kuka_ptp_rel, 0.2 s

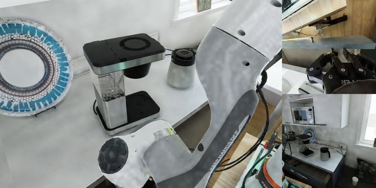R joints -3 14 51 -141 -28 128 85, 285 273 174, -5 -35 -94, 24 91 -35, 36. Camera 127 490 810, 54 -54 -64, -71 -70 0

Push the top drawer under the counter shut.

PTP_REL {A1 2.08, A2 -0.82, A3 1.85, A4 -0.85, A5 1.28, A6 -2.04, A7 1.71}
GRIP(15.4)
